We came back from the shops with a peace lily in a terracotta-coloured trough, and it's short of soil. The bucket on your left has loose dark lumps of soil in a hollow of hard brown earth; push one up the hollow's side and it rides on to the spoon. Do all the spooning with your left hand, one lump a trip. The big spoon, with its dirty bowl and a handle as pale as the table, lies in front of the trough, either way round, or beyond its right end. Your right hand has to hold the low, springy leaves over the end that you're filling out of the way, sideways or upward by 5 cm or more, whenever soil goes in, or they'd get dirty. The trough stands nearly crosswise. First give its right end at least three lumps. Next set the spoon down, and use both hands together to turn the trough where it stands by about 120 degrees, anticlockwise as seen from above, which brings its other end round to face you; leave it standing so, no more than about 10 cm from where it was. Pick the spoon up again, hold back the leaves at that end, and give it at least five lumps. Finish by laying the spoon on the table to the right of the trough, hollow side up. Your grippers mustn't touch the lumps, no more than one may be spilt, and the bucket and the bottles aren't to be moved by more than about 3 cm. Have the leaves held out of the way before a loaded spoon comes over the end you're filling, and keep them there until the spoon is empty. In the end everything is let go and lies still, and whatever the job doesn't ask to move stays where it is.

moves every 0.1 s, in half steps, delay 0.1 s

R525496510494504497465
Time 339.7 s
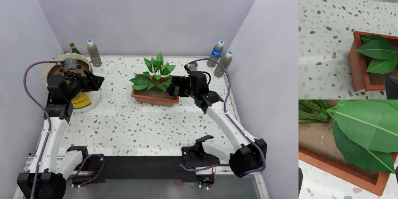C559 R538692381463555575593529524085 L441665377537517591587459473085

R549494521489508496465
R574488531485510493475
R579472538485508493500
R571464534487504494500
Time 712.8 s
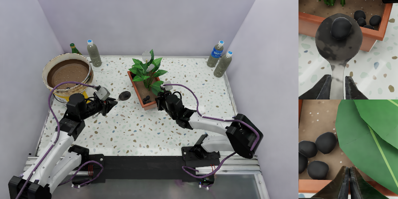C559 R514709377455534583589513543000 L466687358574522563564504423011

R502508498 L560520551523516520490
R502508498 L555510558527514521490
R502508498 L545490558530510517490
R502508498 L539472559537508523490
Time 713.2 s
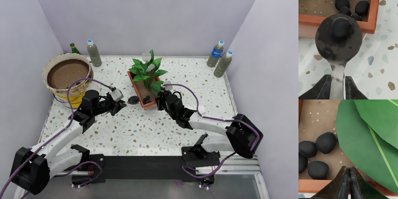C559 R514709377455534583589513543000 L475699362579533552553508416011

R502508498 L534454561544508526490
R502508498 L529448554543506524490
R502508498 L525460545540506527490
R502508498 L516474537537502531490
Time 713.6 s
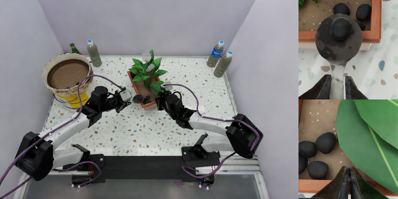C559 R514709377455534583589513543000 L481700366579537550545522413011

R502508498 L511480532533502530490
R502508498 L509482528533502532490
R502508498 L507480528533502532490
R502508498 L507478528533502530490
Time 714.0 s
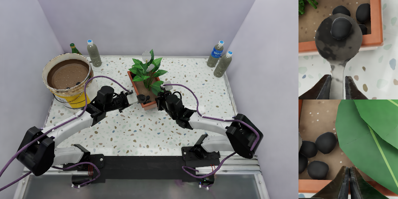C559 R514709377455534583589513543000 L484702367576541550536537414011

R502508498 L502480525537506533490
R502508498 L496480522541508533490
R502508498 L492480521545512536490
R502508498 L491482519548512539490
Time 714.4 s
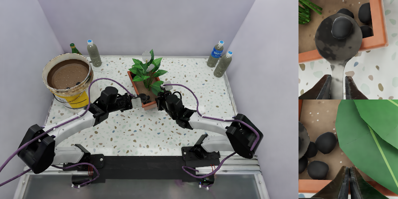C559 R514709377455534583589513543000 L486701368574544551524553419011

R502508498 L489484518550514541490
R502508498 L489486516550514541490
R502508498 L487490514550514541490
R502508498 L486492512548514541490
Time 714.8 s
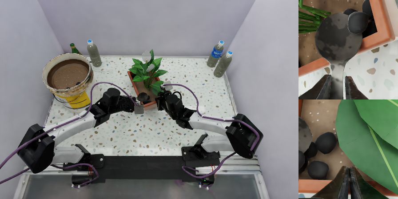C559 R514709377455534583589513543000 L487700369573545552507571429011

R502508498 L486494510548516541490
R502508498 L484496509550514541490
R502508498 L482498509550514541490
R502508498 L480498509550514541490
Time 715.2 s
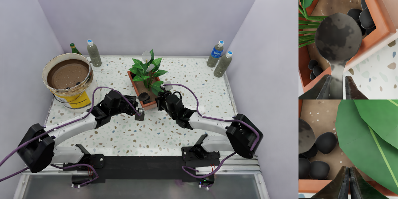C559 R514709377455534583589513543000 L488700368572545552487583446011

R502508498 L478498508546510540490
R502508498 L478500508542508540490
R502508498 L476500510531502530490
R502508498 L476500512523498522490
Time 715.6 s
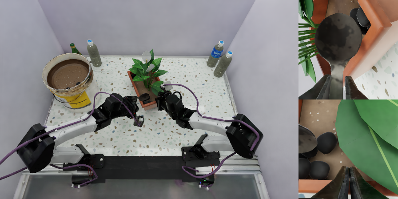C559 R514709377455534583589513543000 L489700367572545553470589465011

R502508498 L474500512514492515490
R502508498 L474500512510490512490
R502508498 L474500512507488509490
R502508498 L476500510507488509490
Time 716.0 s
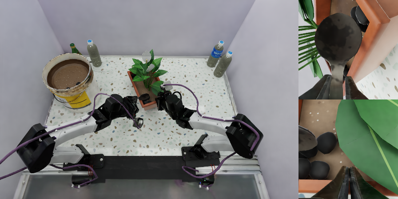C559 R514709377455534583589513543000 L489700368571545553466589471011

R502508498 L476502508505490507490
R502508498 L483504505501492506490
R502508498 L489506502
R502508498 L496508501
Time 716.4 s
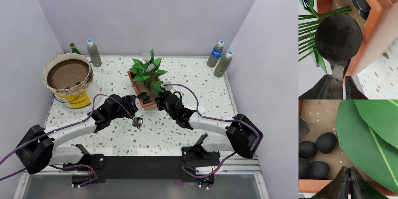C559 R514709377455534583589513543000 L487699369568545558465589472011

R502508498 L498508500
R502508498 L498508500
R502508498 L498508500
R502508498 L498508500
R502508498 L498508500
R502508498 L498506500
R502508498 L498506500
R502508498 L498506500
R502508498 L498506500
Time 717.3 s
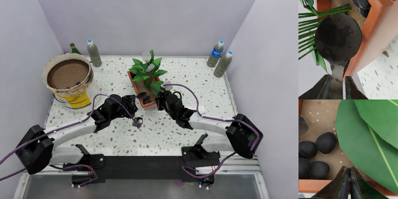C559 R514709377455534583589513543000 L486699369568545558464589472011

R502508498 L498506500
R502508498 L498506500
R502508498 L498506500
R502508498 L498506500
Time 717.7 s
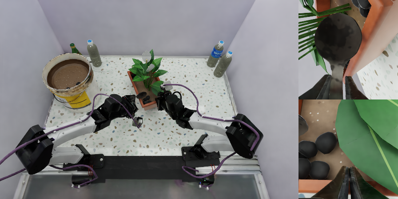C559 R514709377455534583589513543000 L486699369567546558464589472011

R502508498 L498506500
R502508498 L498506500
R500508498496498499514 L495494495495498495490
R499506496495492503506 L491482492490494488490
R499506496493486507507 L486472489485490481490
R501506496491484507500 L484464485480488474490
R493506491491478507508 L486462485481488470490
